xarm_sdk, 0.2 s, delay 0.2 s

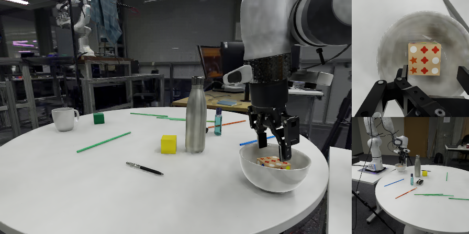R 277 118 94, -13 -13 -98, -74 67 1, 74. Camera 196 605 285, 57 -78 -24, -81 -59 0
arm.set_servo_cartesian([277.2, 118.1, 93.9, 179.7, -10.5, -131.9])
arm.set_gripper_position(720)

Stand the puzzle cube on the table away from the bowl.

arm.set_servo_cartesian([279.6, 105.1, 61.6, 179.7, -11.6, -130.8])
